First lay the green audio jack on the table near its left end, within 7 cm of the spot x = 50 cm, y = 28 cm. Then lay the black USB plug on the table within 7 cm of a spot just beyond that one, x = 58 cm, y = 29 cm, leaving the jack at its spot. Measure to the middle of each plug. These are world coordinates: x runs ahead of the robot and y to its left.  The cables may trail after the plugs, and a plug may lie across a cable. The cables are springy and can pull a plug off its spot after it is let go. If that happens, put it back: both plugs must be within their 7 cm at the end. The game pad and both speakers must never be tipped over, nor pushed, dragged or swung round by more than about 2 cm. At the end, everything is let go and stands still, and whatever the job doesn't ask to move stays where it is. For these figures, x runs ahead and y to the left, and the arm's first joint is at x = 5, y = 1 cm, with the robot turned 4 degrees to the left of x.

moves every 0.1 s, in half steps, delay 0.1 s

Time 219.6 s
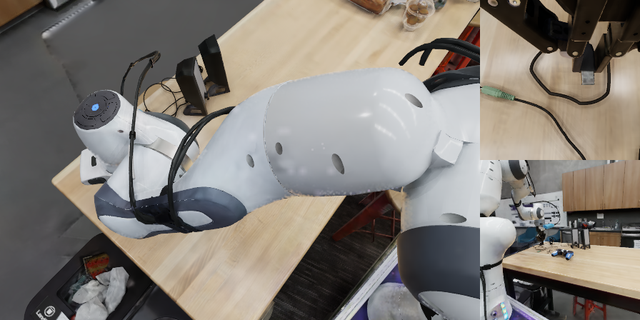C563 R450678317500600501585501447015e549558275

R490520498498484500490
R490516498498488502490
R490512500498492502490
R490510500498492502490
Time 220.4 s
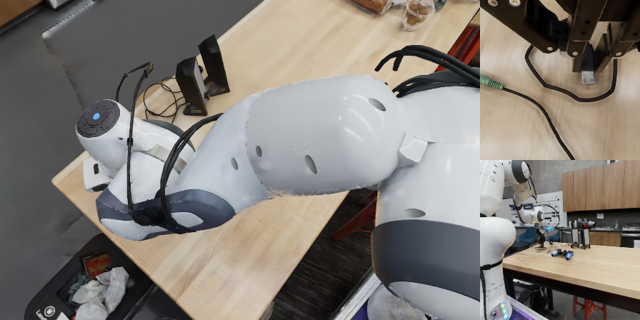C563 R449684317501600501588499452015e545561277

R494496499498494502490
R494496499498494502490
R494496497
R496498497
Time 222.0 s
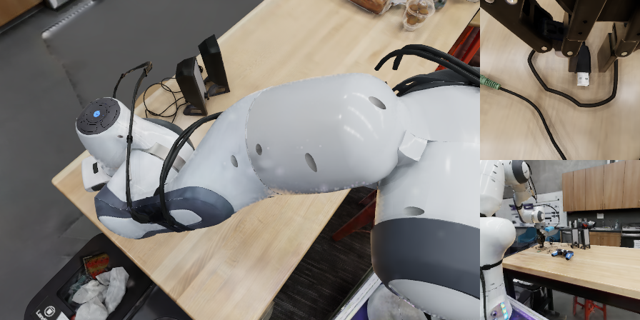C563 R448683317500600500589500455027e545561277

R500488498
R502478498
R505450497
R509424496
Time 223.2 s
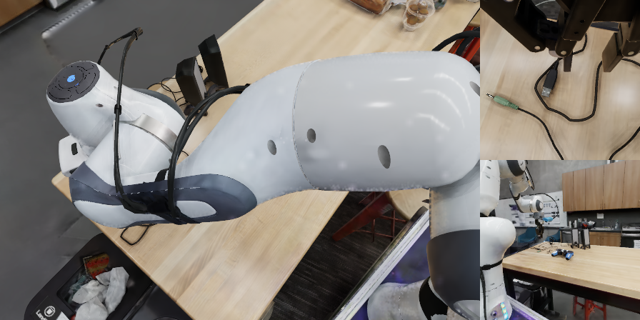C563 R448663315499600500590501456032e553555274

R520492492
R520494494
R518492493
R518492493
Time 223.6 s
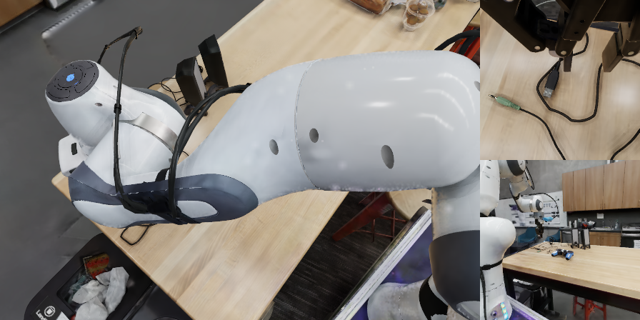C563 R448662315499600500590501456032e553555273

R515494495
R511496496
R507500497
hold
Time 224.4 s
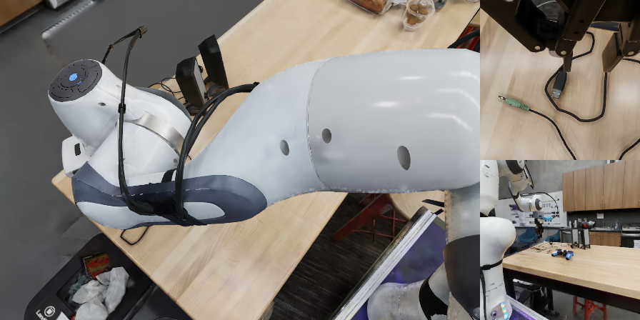C563 R450661314500600499589500455032e555554273

R495500503
R496500501
R496500501
R496500501
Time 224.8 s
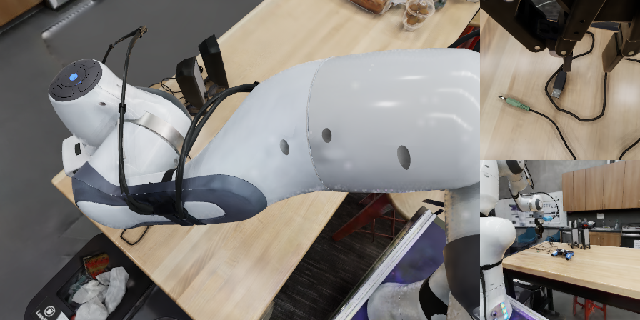C563 R451661314500600499589500455032e555554273

R495500503
R497500504
R497500504
R497500504
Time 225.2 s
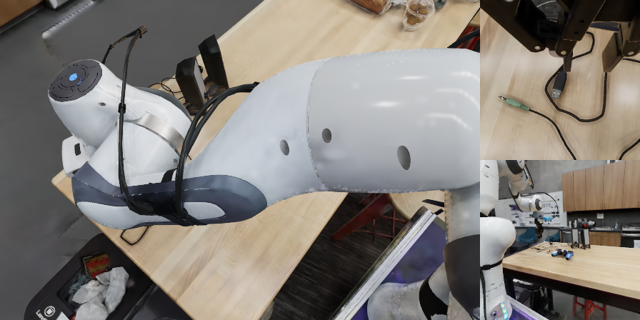C563 R450661314500600499589500455032e555554273

R495500503
R495500503
R497502504
R498502502
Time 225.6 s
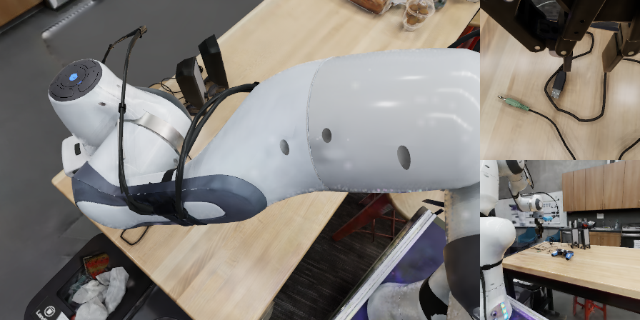C563 R450661314500600499589500455032e555554273

done
